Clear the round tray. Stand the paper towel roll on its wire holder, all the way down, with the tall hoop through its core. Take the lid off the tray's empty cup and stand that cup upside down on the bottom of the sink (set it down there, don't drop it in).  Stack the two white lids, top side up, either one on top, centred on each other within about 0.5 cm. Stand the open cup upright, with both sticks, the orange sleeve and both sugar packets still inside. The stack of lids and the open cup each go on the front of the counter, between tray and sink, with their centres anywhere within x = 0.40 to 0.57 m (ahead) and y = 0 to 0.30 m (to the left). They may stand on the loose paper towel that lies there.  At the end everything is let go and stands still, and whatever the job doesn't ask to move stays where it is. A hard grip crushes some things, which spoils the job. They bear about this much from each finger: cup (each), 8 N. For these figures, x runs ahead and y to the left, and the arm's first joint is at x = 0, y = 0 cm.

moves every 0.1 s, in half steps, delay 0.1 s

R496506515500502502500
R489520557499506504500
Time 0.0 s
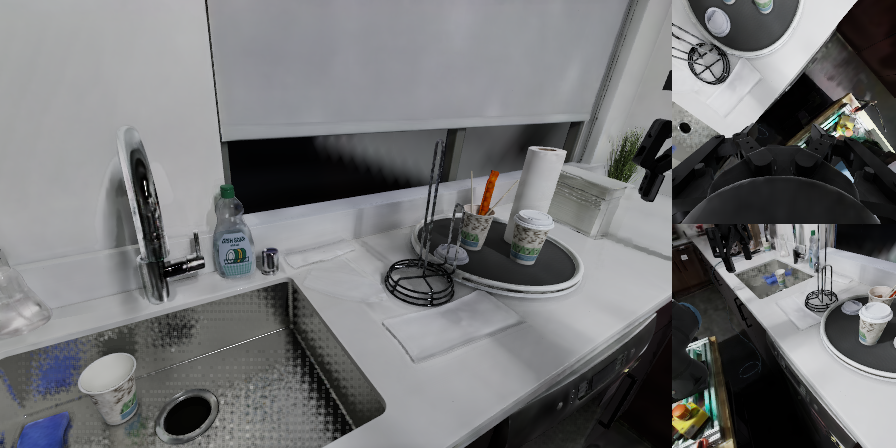C524 R618536350501600500594499465085

R478544613500512510500
R466578674496518515500
R453614720497524519500
R459600683497520517500
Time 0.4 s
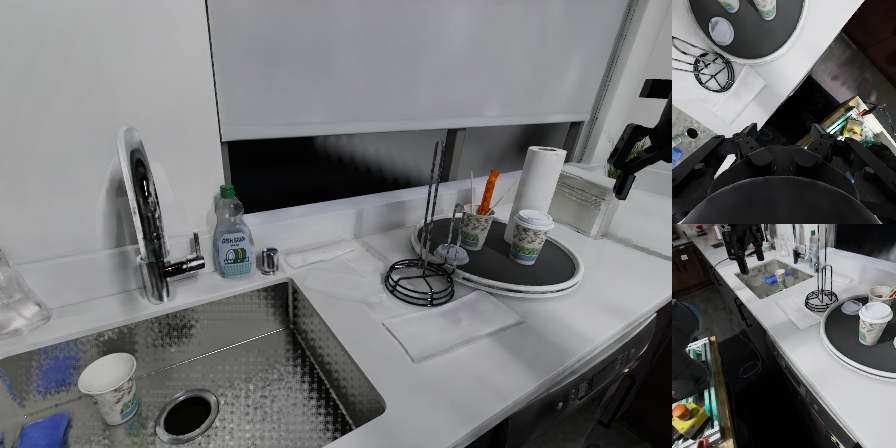C524 R616540361498600500592502461085

R453624694495522519500
R451638686495522519500
R452644676495522517500
R459628645494518515500
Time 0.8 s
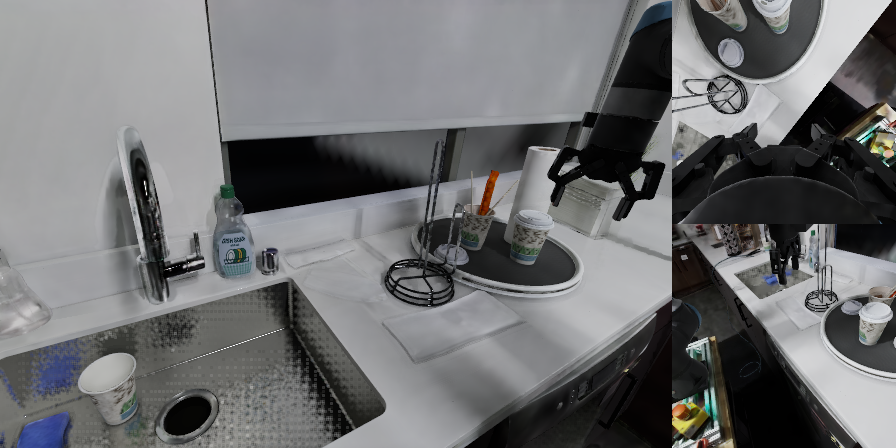C524 R610556388489599499587509452085

R469594598496512511500
R481560558497508507500
R489534530
R494518513
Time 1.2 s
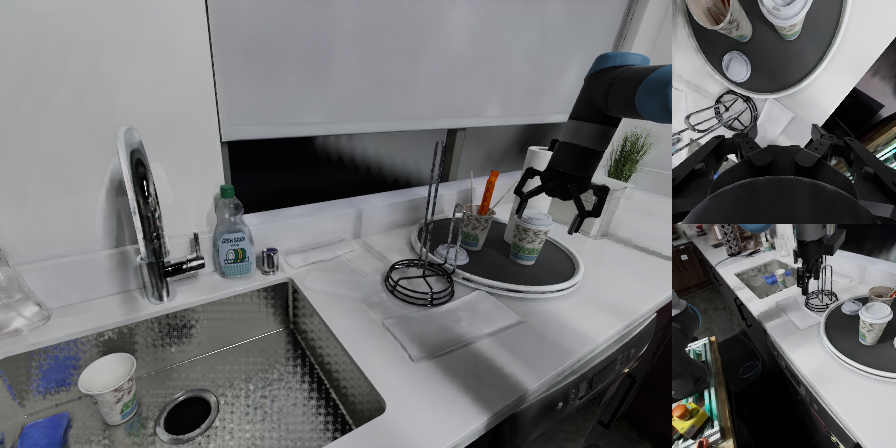C524 R607567400485599498584512447085

R495510507
R496506503
hold
hold
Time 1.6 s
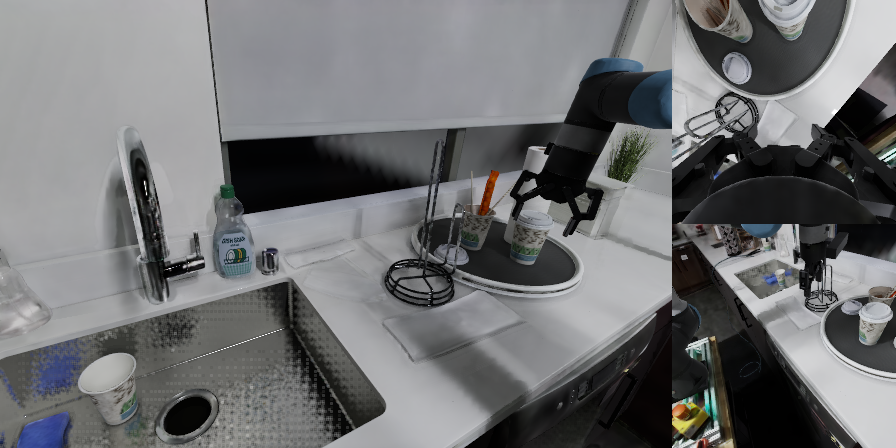C524 R606568400485599498584512446085

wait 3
R498502512500498498500
R486516551501492496500
R468540602503484491500
R445572657504476485500
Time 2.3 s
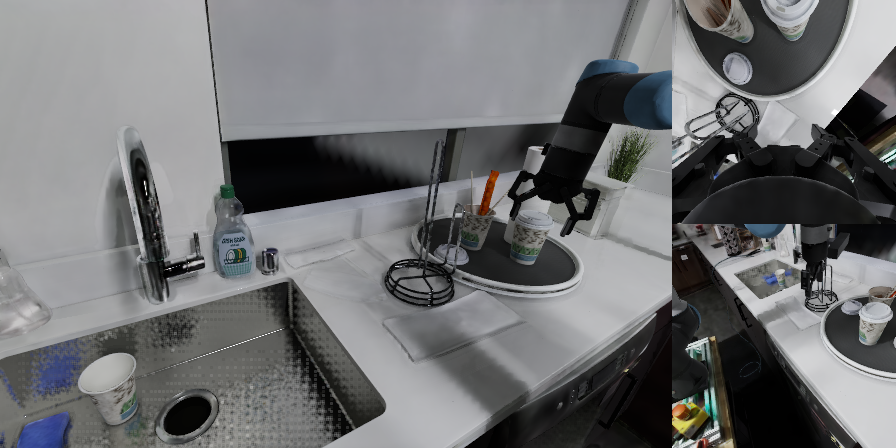C524 R605569403485599498584511447085

R419608700505468481500
R430596665504474485500
R415622674503472483500
R405638665503472483500
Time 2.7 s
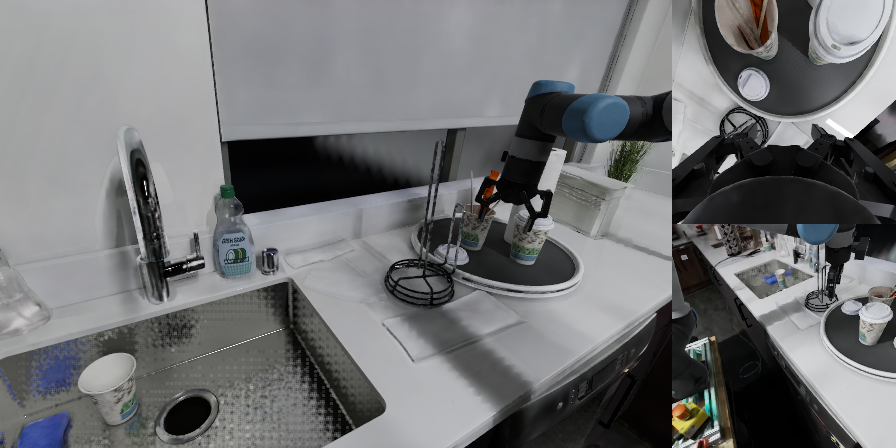C524 R597580425492600498590506458085

R401646654505472483500
R413628626504476485500
R439594585502484489500
R462560551501490494500
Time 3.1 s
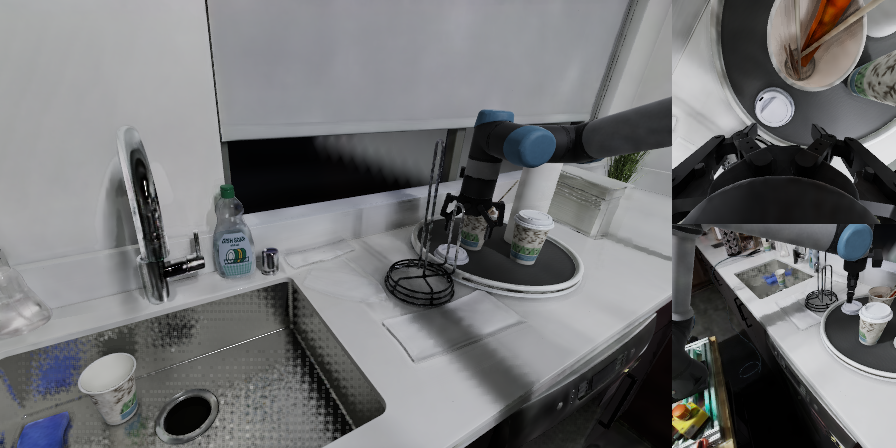C524 R587594441498600499594501467085

R480532526502494498500
R492516511
R497508505
R500504502
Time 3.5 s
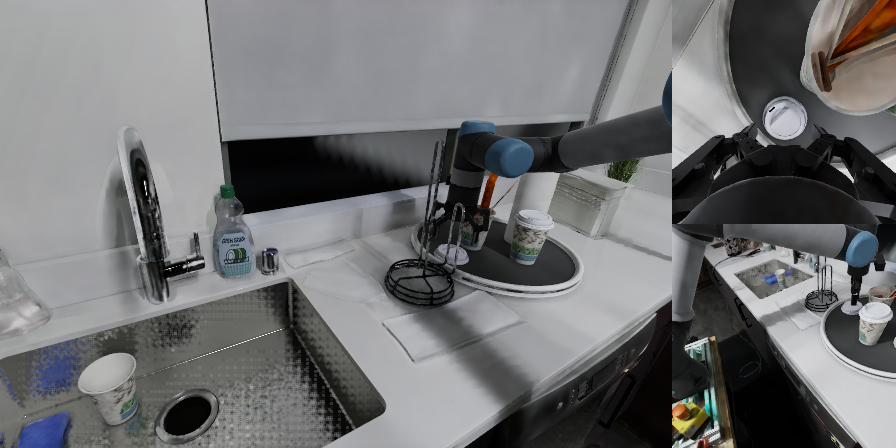C524 R584599445500600499595500470085

hold
hold
hold
hold
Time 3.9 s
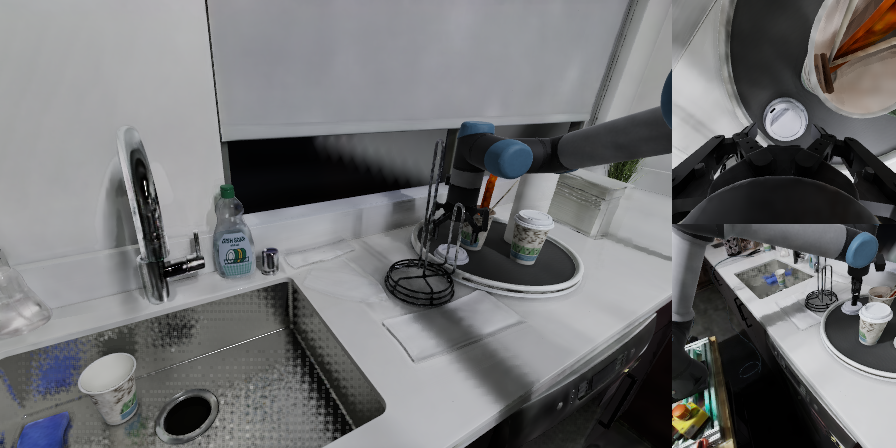C524 R583600446500600500595500470085

R502514498
R502526498
R501536496
R501544496
R501546494
R501544494
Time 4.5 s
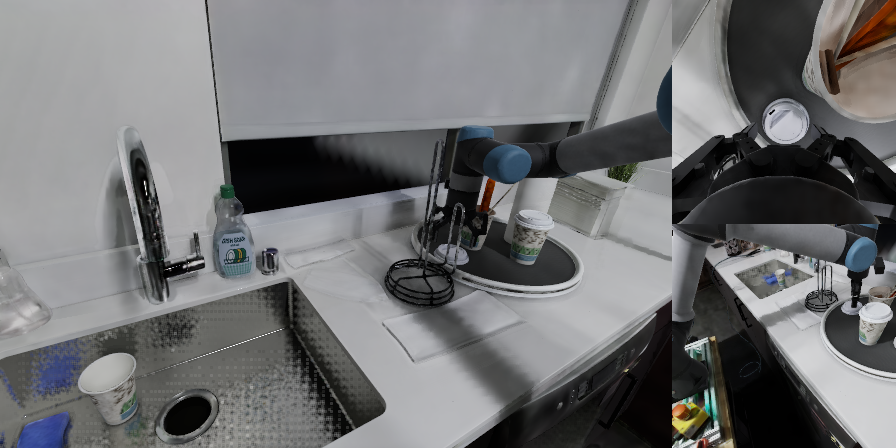C524 R583603446500600500595500470085

R501534494
R501524496
R501516496
R501510496
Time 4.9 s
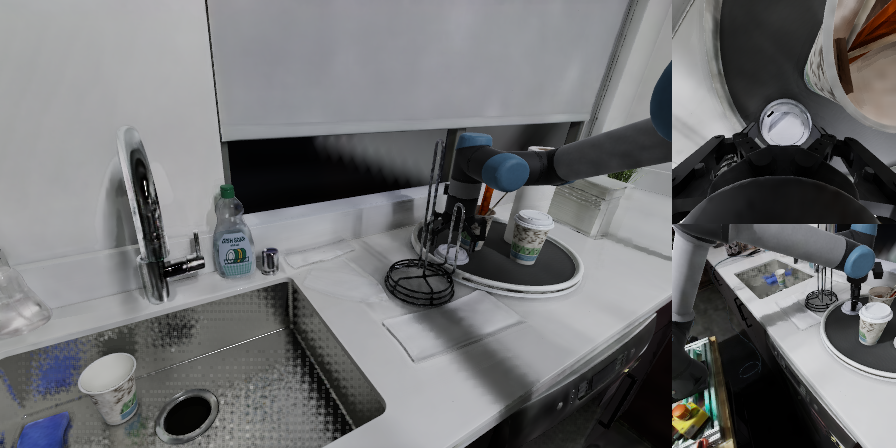C524 R583607445500600500595500470085

R501508496498502498485
R501506496498502500485
R501504496498502500485
R501502496
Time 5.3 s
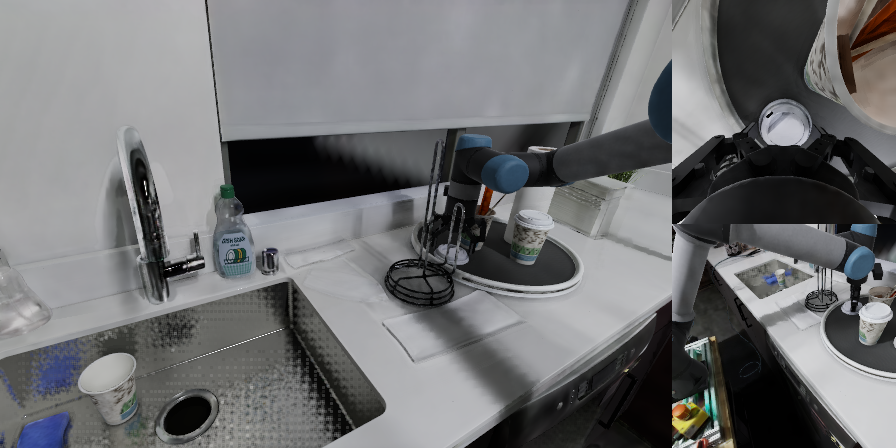C524 R584607445500600500595500470081

R499502496500500500494
hold
hold
hold
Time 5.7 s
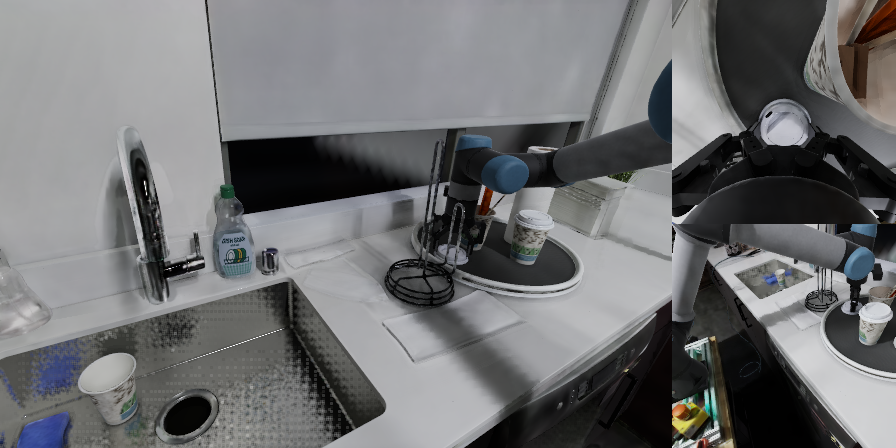C524 R584608445500600500595500470073

hold
hold
hold
hold
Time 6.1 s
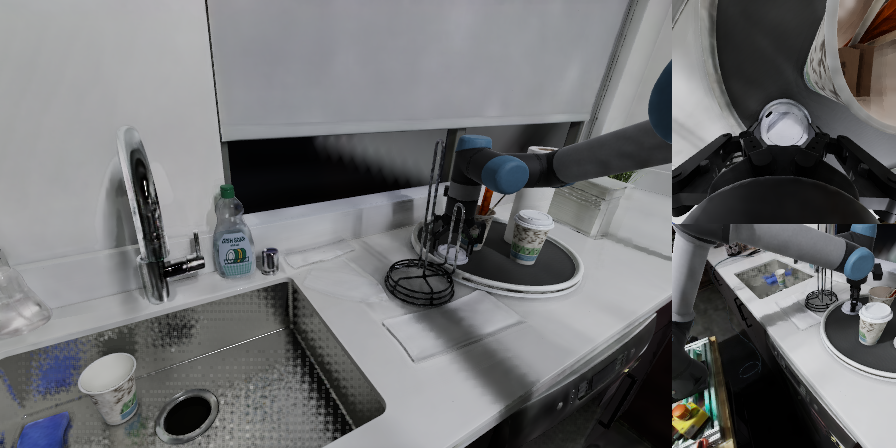C524 R584607445500600500595500470073

R500460488
R499420480
R499422480
R497432484
R497450492
R498464500
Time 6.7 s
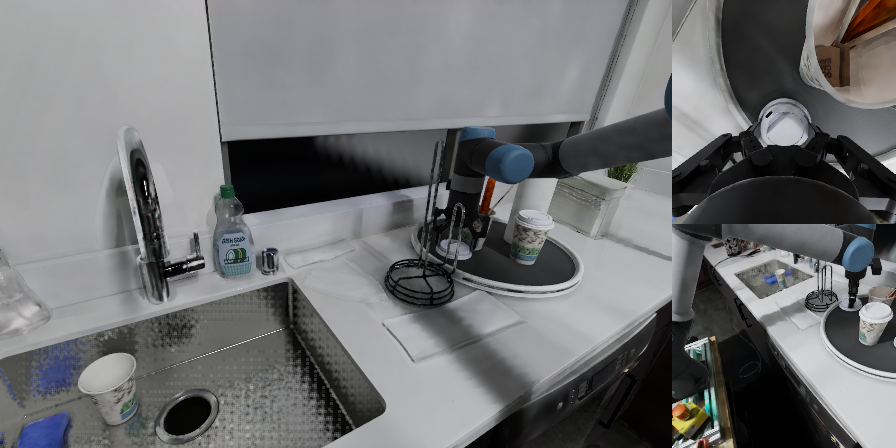C524 R584601442500600498595499470073

R496472503
R497476505
R497480507
R499484506
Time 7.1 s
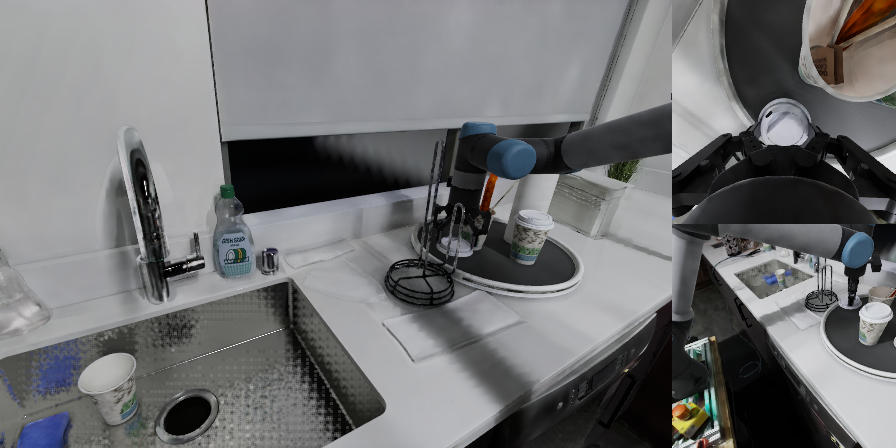C524 R583599442500600499595500470072

R499490504
R500496502
hold
R500504500
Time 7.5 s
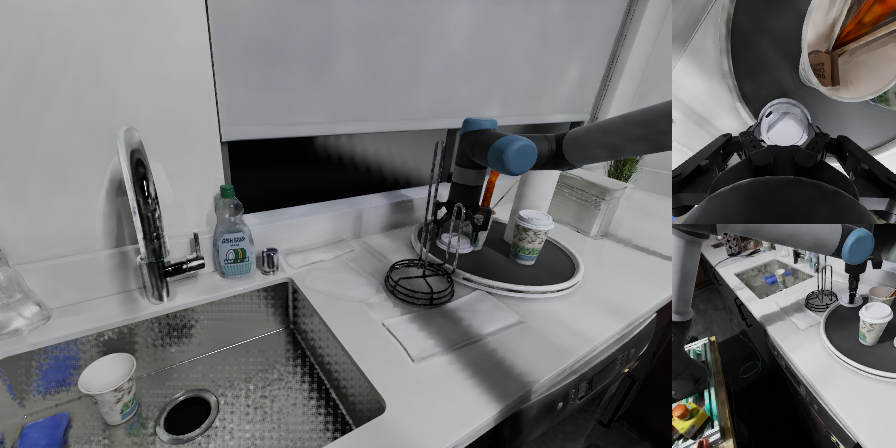C524 R583597443500600500595500470072

R500506500
R500506500
R500506500
R500506500
R500506500
R500506498
R500506498
R500504498
R500504498
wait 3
R509498490498498500500
R531492469497492505500
R560484435496482511500
R590474396495472519500
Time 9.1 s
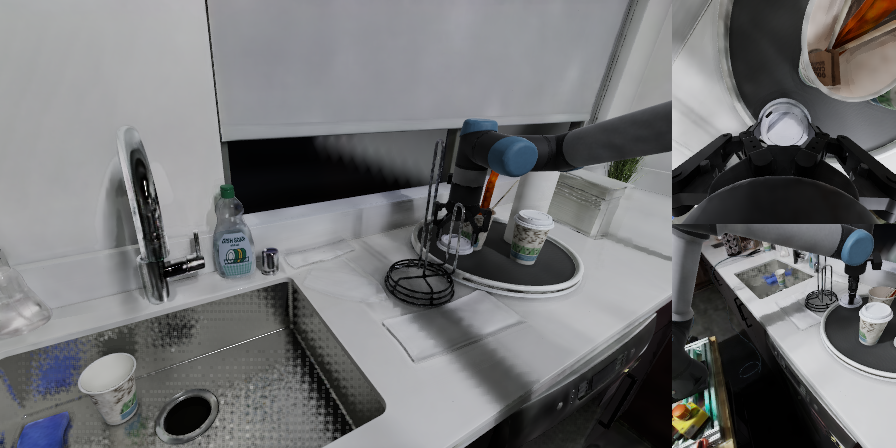C524 R585598441499600499596500472072

R611466358498464525500
R617466333501458530500
R608472320503458530500
R592480329505460530500
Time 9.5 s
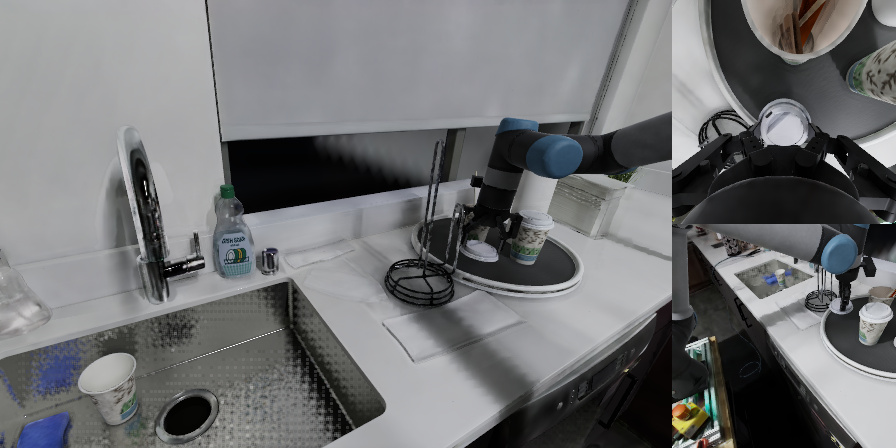C524 R598595424489599496599510486072

R567486361506470523500
R543490406505480515500
R525492443504488510500
R513494469503494506500
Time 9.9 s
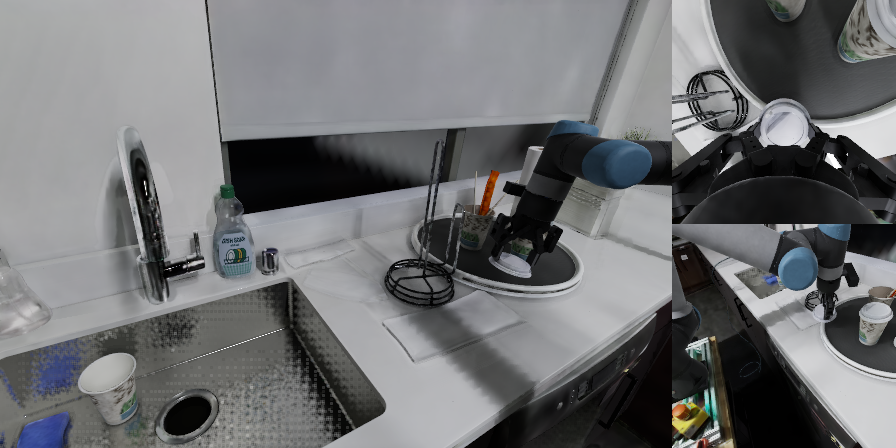C524 R605594409481598496598519499072

R508494485
R505494493
R503494495
R504494497
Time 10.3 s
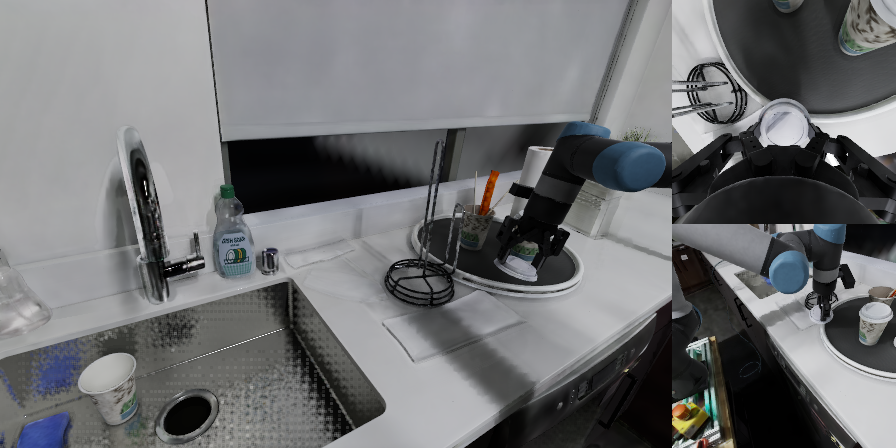C524 R606593407480598496598520500072

R502496500
hold
hold
hold
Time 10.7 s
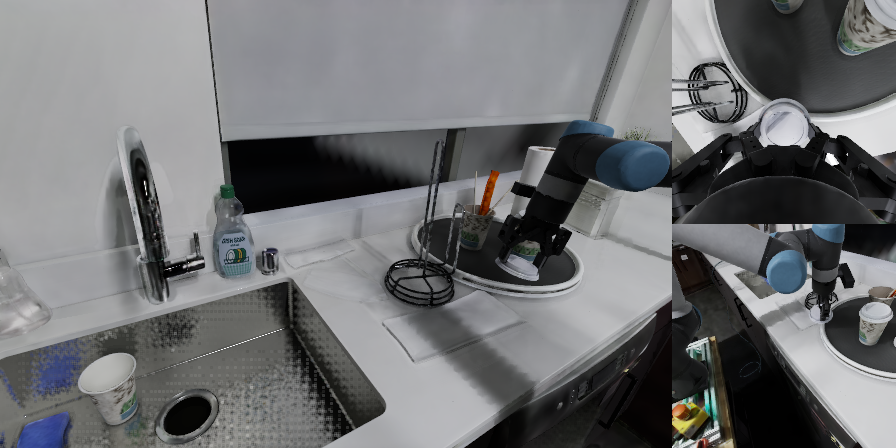C524 R606593407479598497598521500072

hold
R491504495500494498500
R468510479503480495500
R435520452505456493500
R398532419511430490500
R366542384512402488500
R344550351516380487500
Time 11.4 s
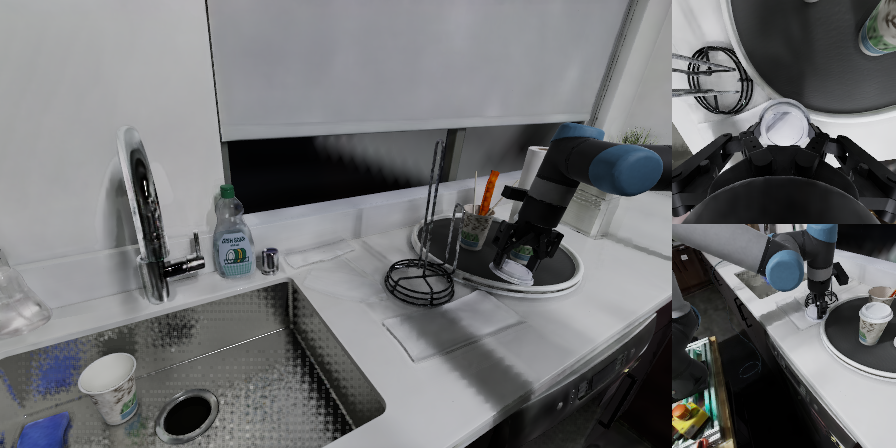C524 R598595401483598496596518520072

R336554324518364485500
R339556305518354485500
R380544345514386488500
R393542341512386488500
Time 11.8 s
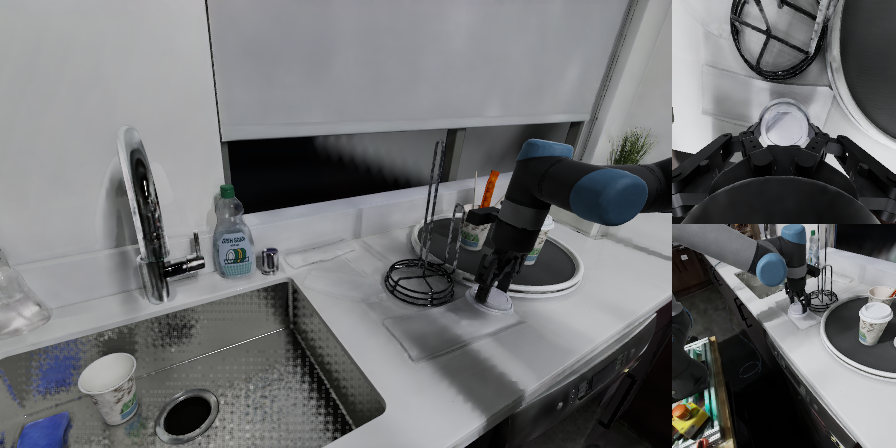C524 R581601383490599496577510563072

R408540343512390488500
R418538343510392488500
R431534353510400488500
R449526385507422491500
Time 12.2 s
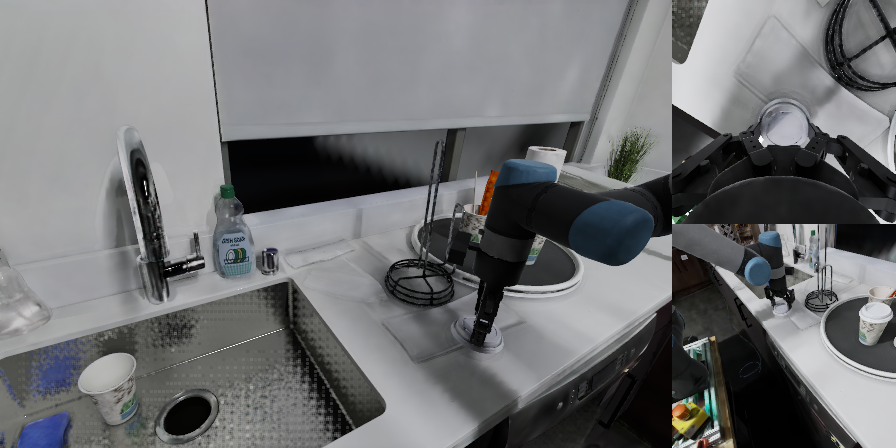C524 R569606365497600498541503591072

R469518422505446493500
R482510452504468497500
R492506475502484498500
R496504487500492500500
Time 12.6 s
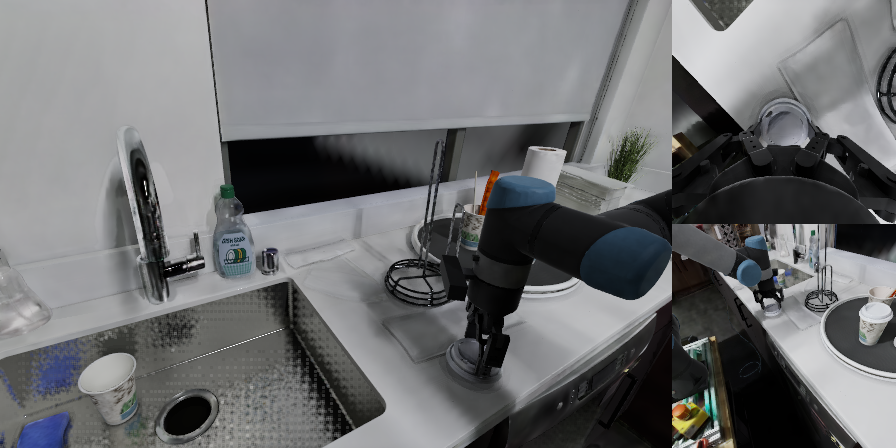C524 R564608354500600500516500599072

R497502492
R499502496
hold
hold
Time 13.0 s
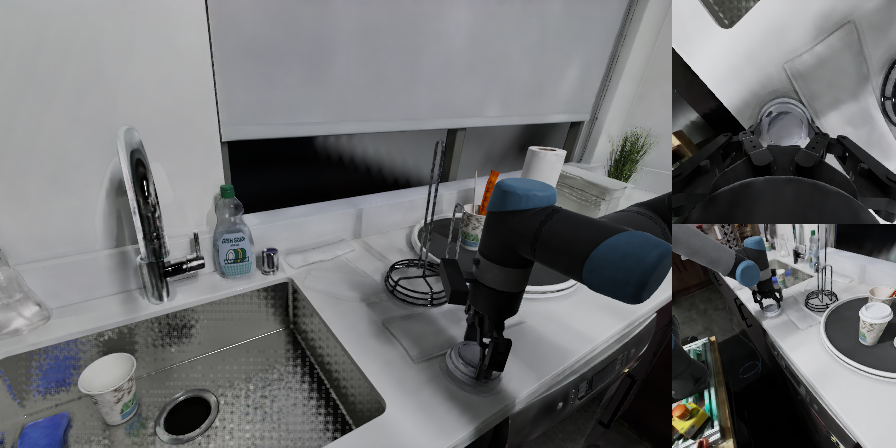C524 R564608353500600500513500599072

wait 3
R500510500
R500522500
R500524500
R500524500
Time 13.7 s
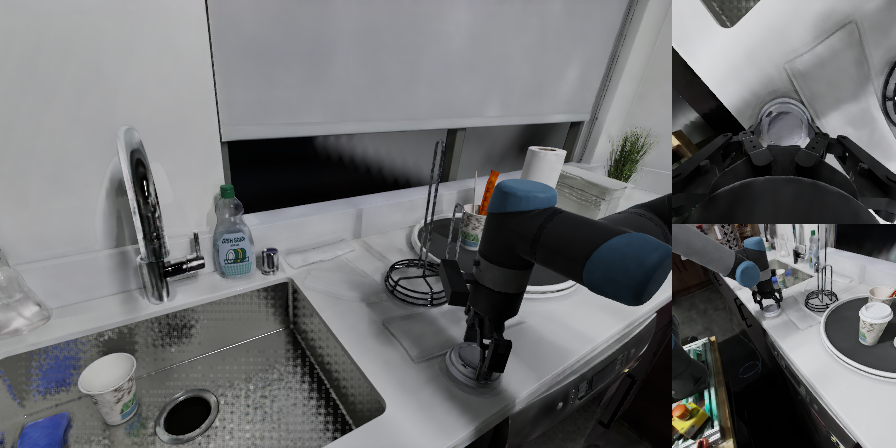C524 R564609353500600500513500599072

R500518500500500498513
R500514500500500498513
R500510500500500498513
R500508500500500498513
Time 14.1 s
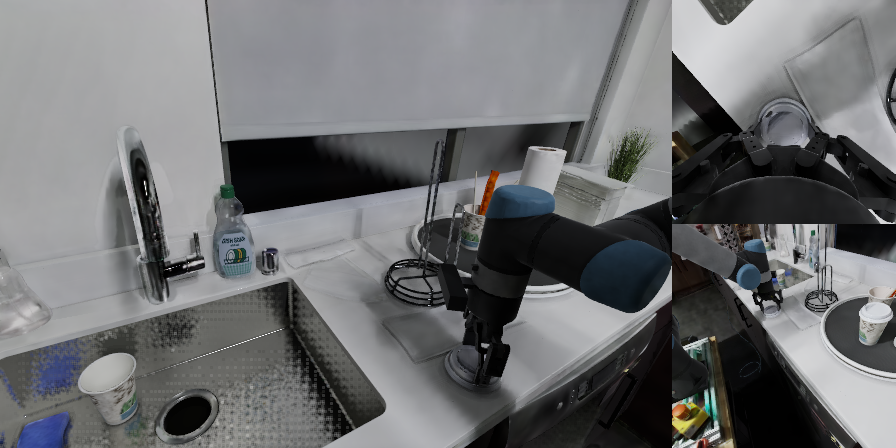C524 R564611353500600500513500599075

R502506500500500500506
R502506500
hold
hold
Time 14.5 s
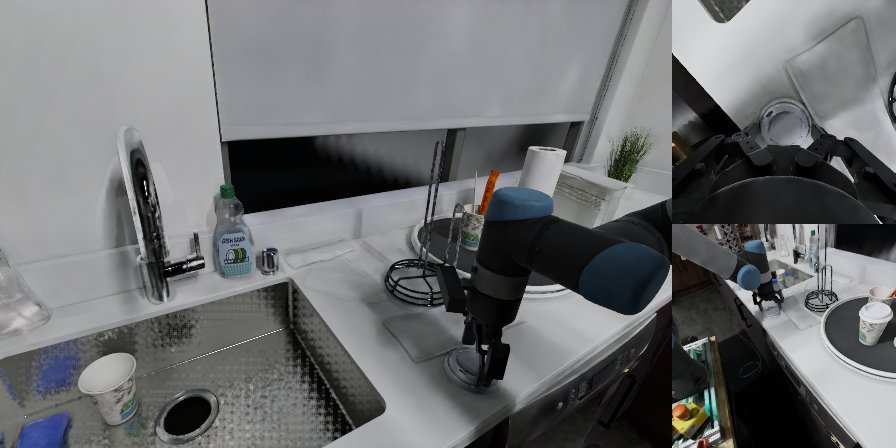C524 R564612353500600500513500599085

hold
hold
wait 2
R511460504500496500500
R522422509500490500500
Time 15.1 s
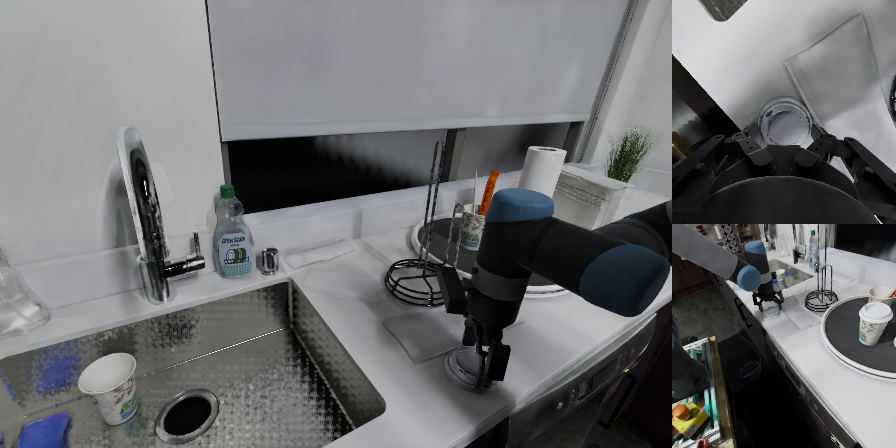C524 R564612353500600500513500599085

R546390519500476500500
R568370531500464500500
R586362541502454500500
R597358545502448500500
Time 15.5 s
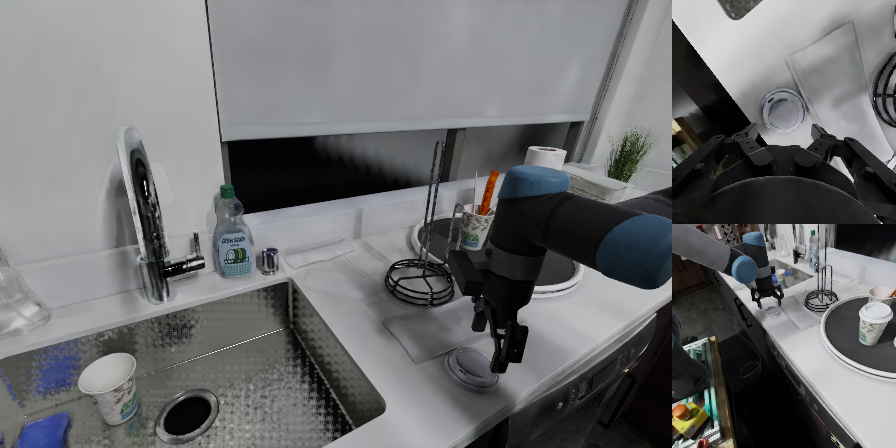C524 R569602354501600499505501600085

R603356548502446502500
R579388538502458502500
R581388539502458502500
R583386539502456502500
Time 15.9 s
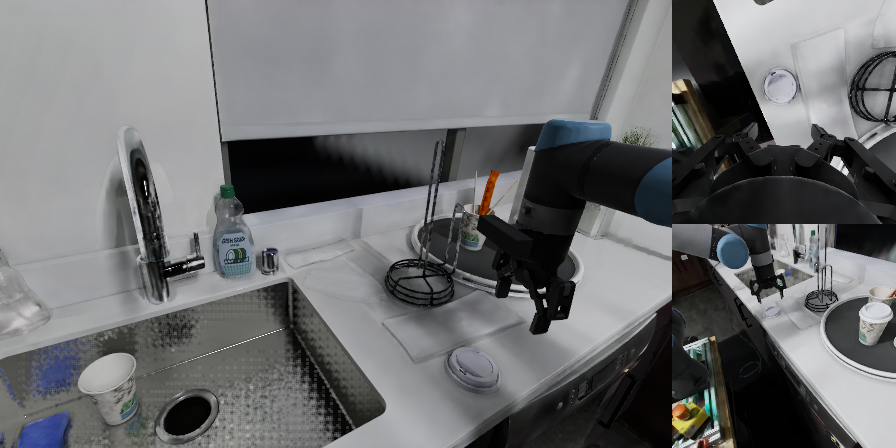C524 R582586359500600499482501598085

R590376544502452502500
R573398535502462500500
R551424526502472500500
R529450518502484500500
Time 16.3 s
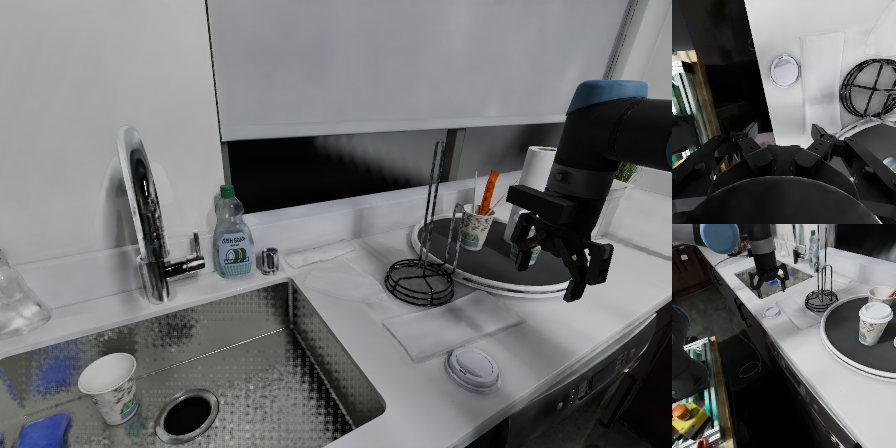C524 R591575363500600499465501594085

R514468510502492500500
R505478507
R503484506
R501486506
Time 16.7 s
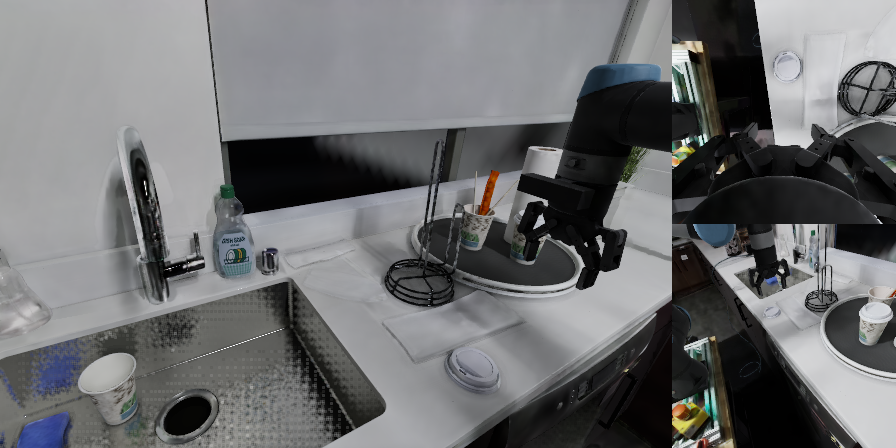C524 R593572364500600499462501592085

R499492504
R498496502
hold
hold
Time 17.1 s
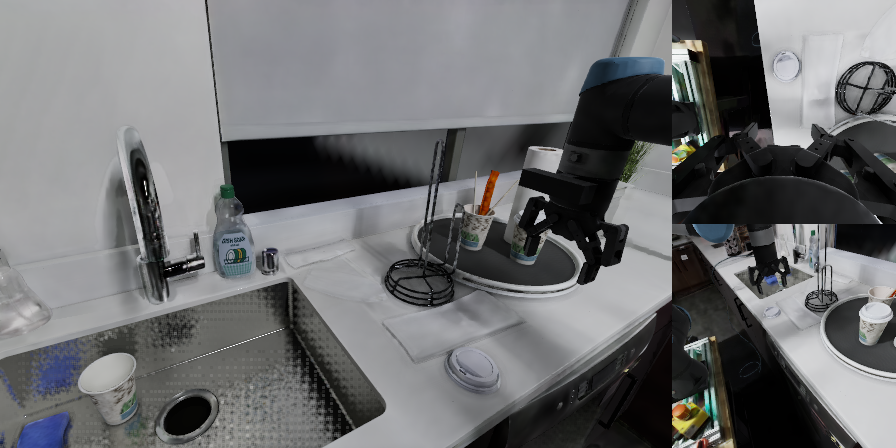C524 R593570365500600500462501592085

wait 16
R501498504
R504496513502494500500
R507492529502488500500
R510488551502480500500
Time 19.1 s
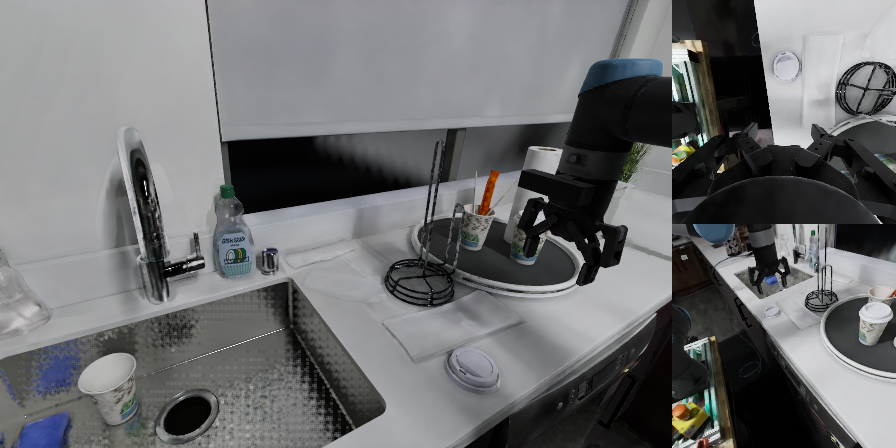C524 R593571365501600499461501592085

R516482574502472500500
R522478596502464500500
R529476615504456499500
R535474630504448499500
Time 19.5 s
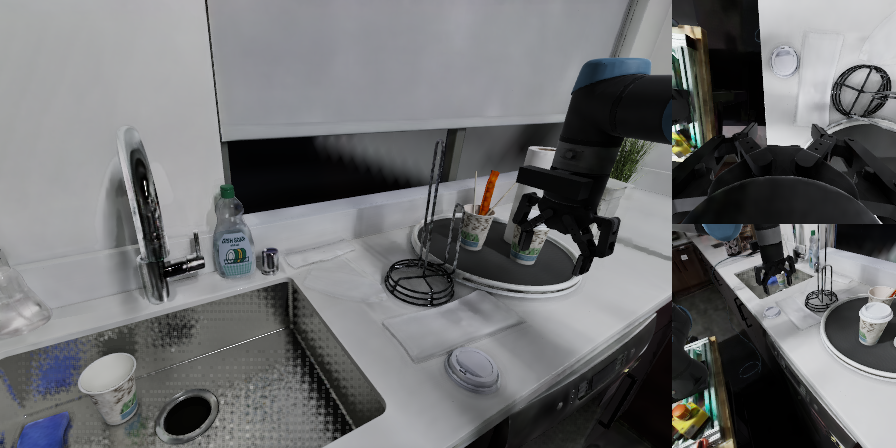C524 R595570372501600499452501587085

R544476645504442497500
R552476656504438497500
R561480664504434497500
R568484669504432497500
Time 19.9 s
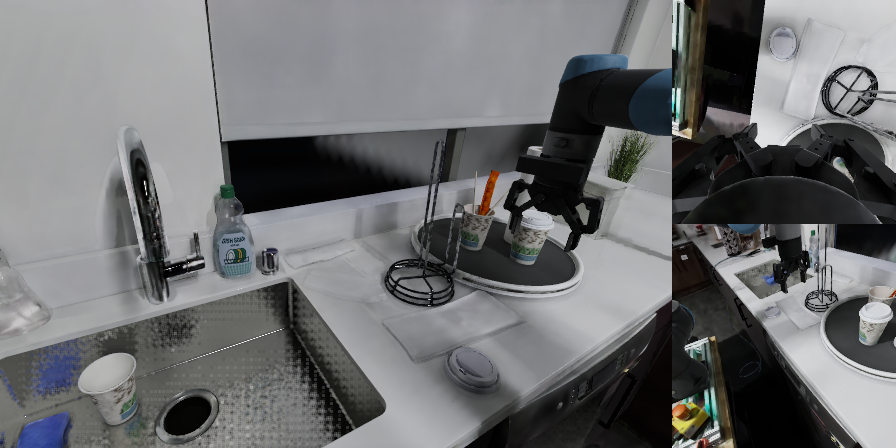C524 R600568390501600501430500572085

R577488672501430496500
R583492673501430496500
R589498670501430496500
R593502663501430496500
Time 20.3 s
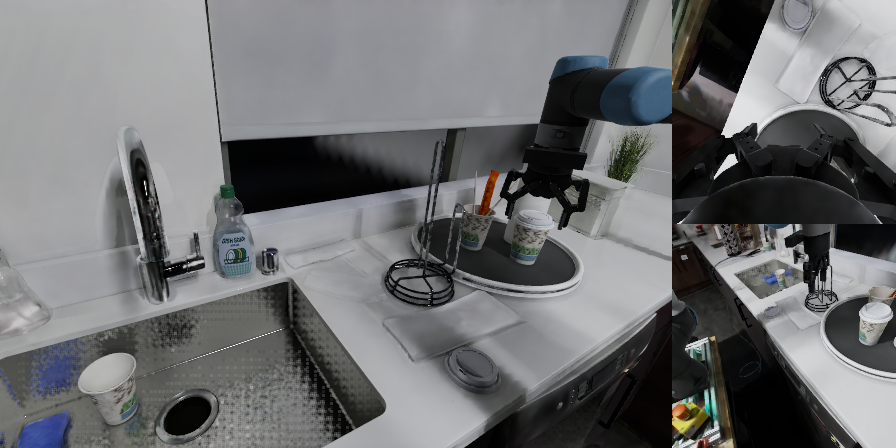C524 R607567407502600501414501552085

R594506657501432496500
R595508647501436496500
R593512635501440496500
R589512621501446496500
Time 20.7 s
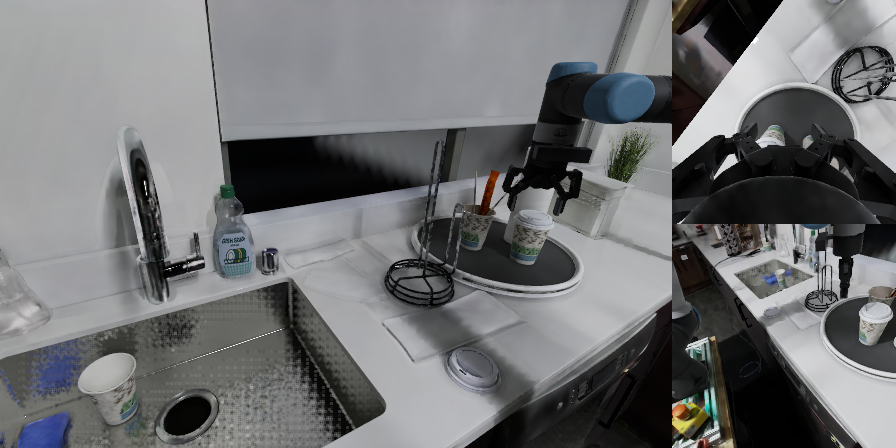C524 R618569425503600502403503525085

R582512606501452496500
R571510590501458496500
R561508573500466498500
R545504553500476498500
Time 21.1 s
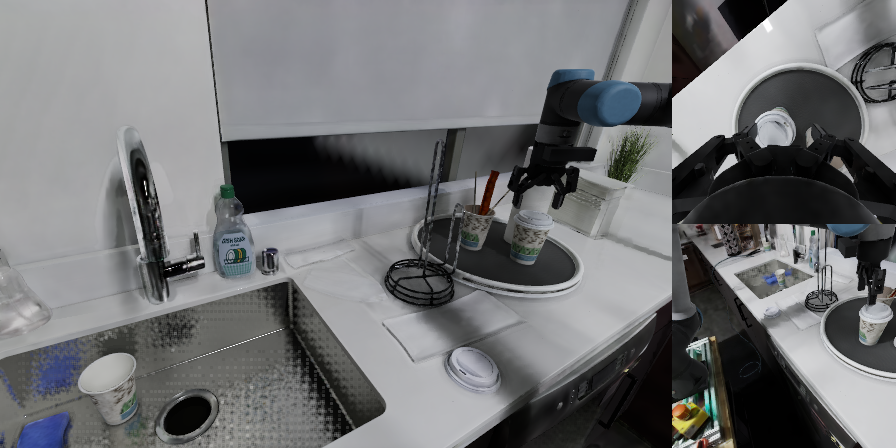C524 R628571439504600502400504502085

R530500536500484498500
R520498523502492500500
R512496514
R508494511
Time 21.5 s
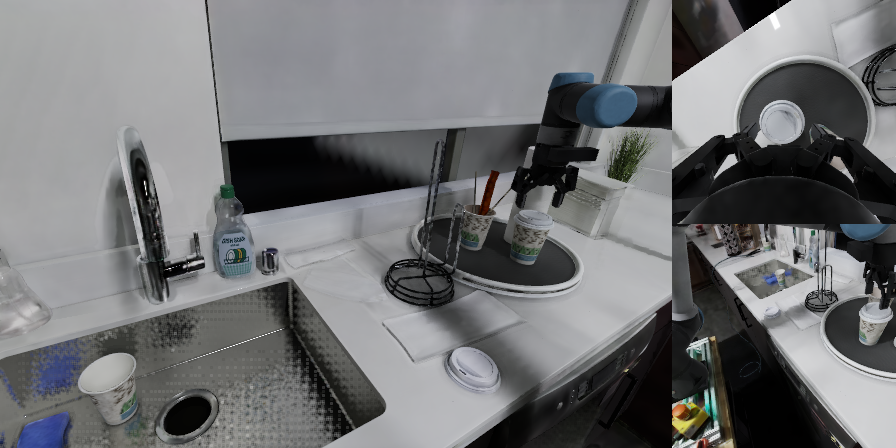C524 R631572442504600502400504496085

R506492509
R505494507
R503494508
R503494506
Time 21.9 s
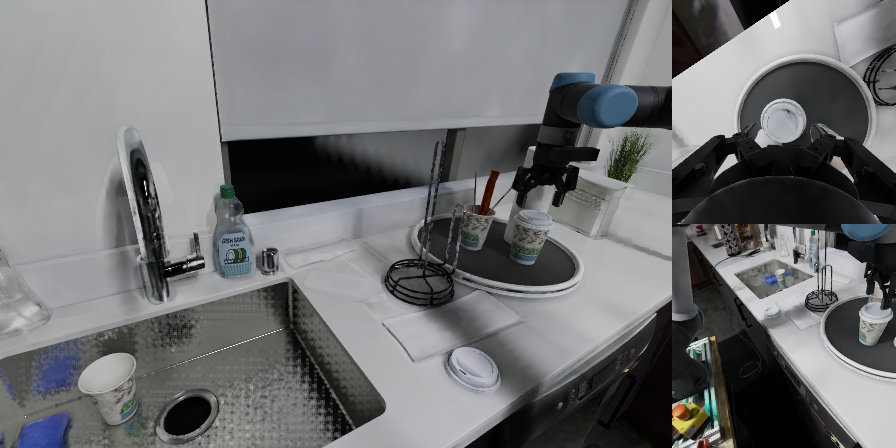C524 R632572443504600503400504496085

R501496504
hold
hold
hold
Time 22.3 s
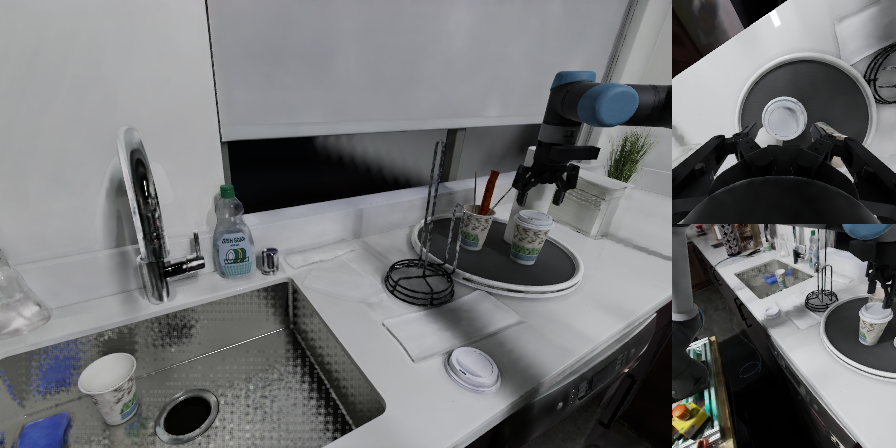C524 R632571444504600503400504496085

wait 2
R500514498
R500526500
R502536500
R502546500
R502552500
R502548498
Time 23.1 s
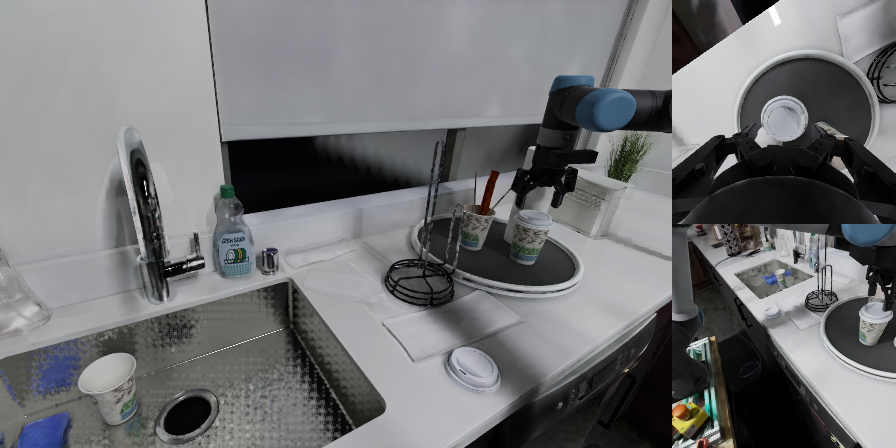C524 R632575445504600504400504496085

R502538498
R501526496
R501518496
R501512494
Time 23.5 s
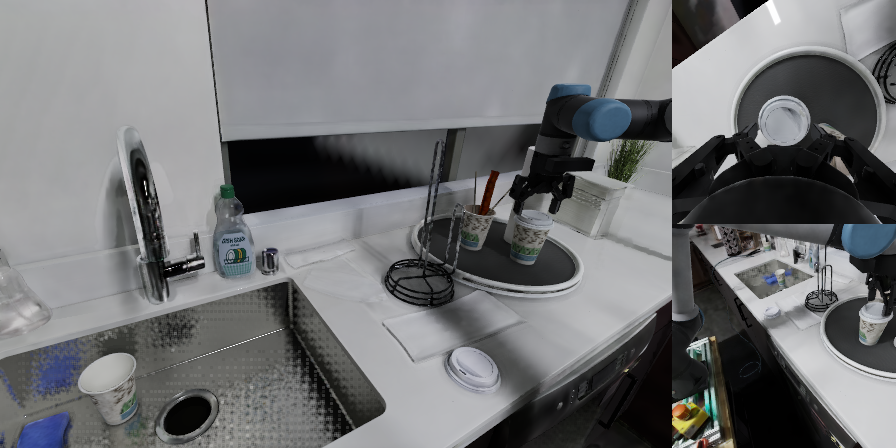C524 R632578445504600504400504496085

R501510494498500500485
R501508494498500500485
R501506496498500500485
R500504498
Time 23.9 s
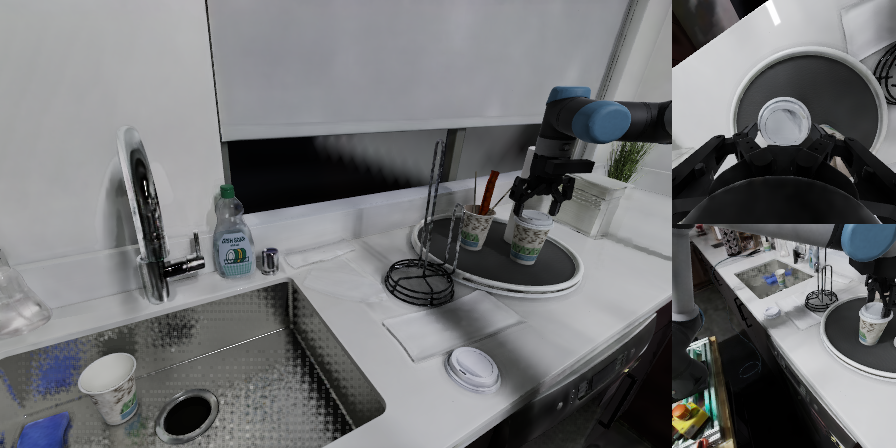C524 R633579444504600503400504496076

R500502500500500500494
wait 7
R500478500
R500458500
R496432474
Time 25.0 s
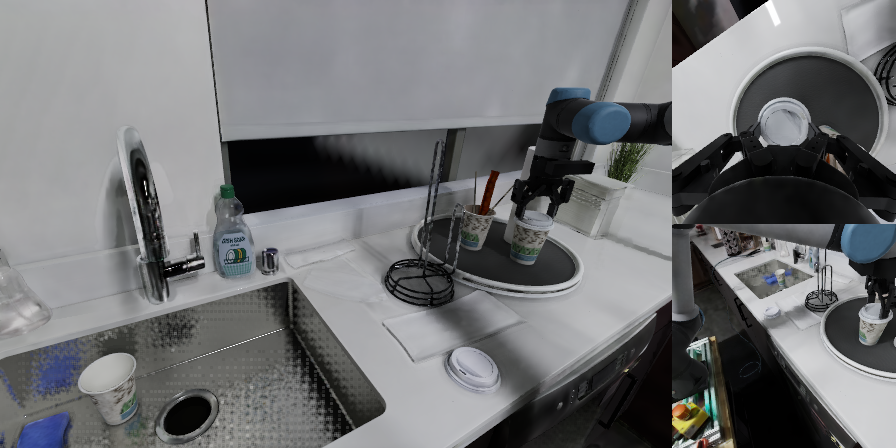C524 R633579444504600503400504496071

R492406453
R491388431
R488378415
R487376405
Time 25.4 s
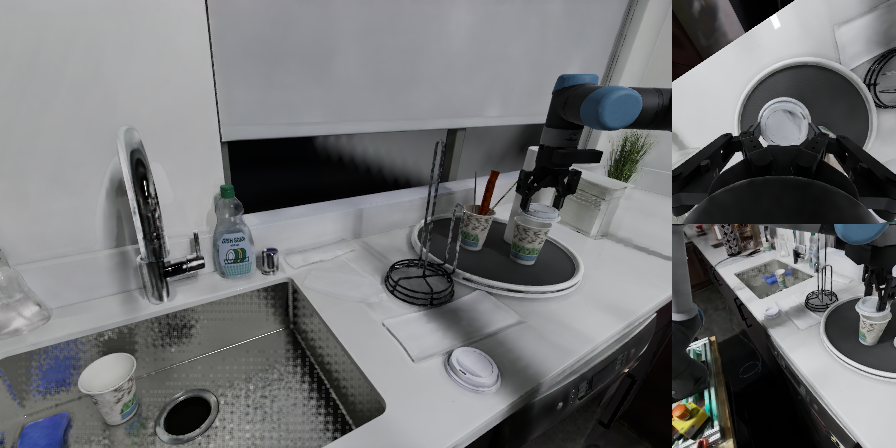C524 R632569438504600503400504496071

R484374399
R483374395
R483376395
R487404419
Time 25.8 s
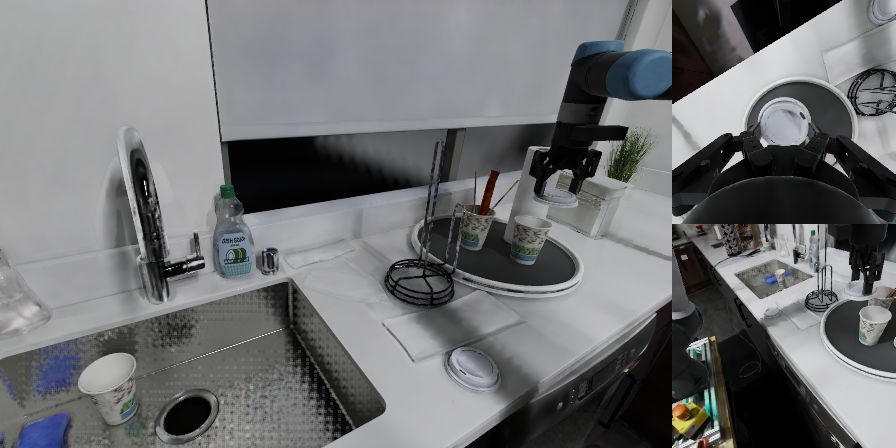C524 R631557428504600503400504496071

R491432443
R492458465
R495474481
R496486490
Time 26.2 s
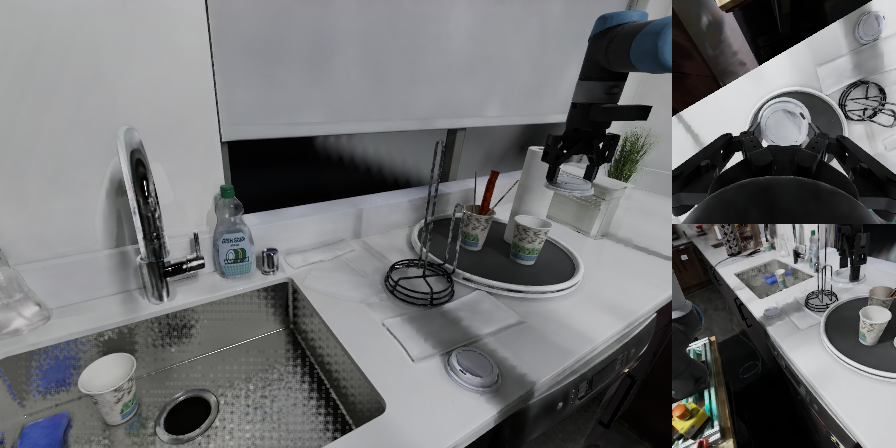C524 R630548420504600503400504496071

R498494498
hold
R501504506
R501506506
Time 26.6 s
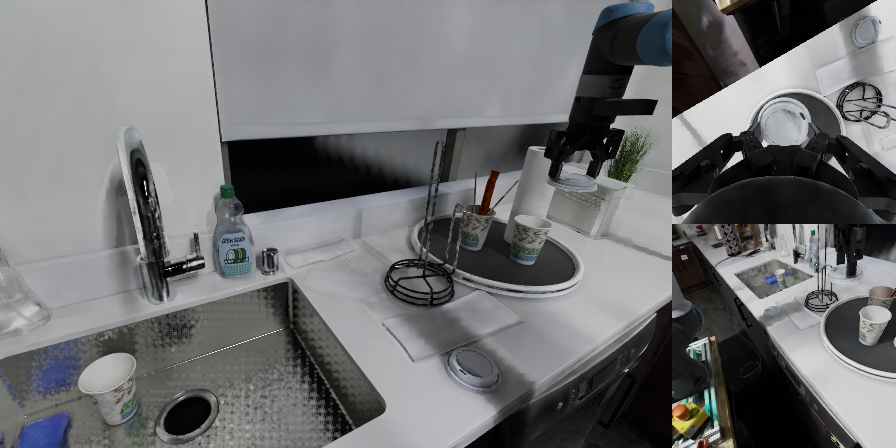C524 R629546419504600503400504496071

R501506506
R501506506
R501506504
R501504504
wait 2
